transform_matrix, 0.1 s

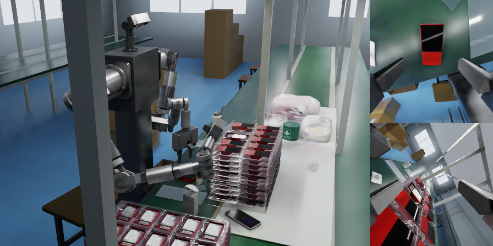R 430 -3 354, -9 99 5, 47 0 88, 80. L 234 106 113, -1 -1 -100, -35 -94 1, 76. Camera 857 -1616 978, -32 88 -34, 94 34 0
right matrix: -0.878 0.469 -0.091 0.430 -0.102 0.003 0.995 -0.003 0.467 0.883 0.045 0.354; gripper: 0.080
left matrix: 0.937 -0.348 -0.014 0.234 -0.348 -0.937 -0.006 0.106 -0.011 0.010 -1.000 0.113; gripper: 0.076

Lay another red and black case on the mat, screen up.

right matrix: -0.878 0.469 -0.091 0.431 -0.102 0.003 0.995 -0.003 0.467 0.883 0.045 0.353
left matrix: 0.938 -0.347 -0.006 0.234 -0.347 -0.938 -0.013 0.104 -0.001 0.014 -1.000 0.117
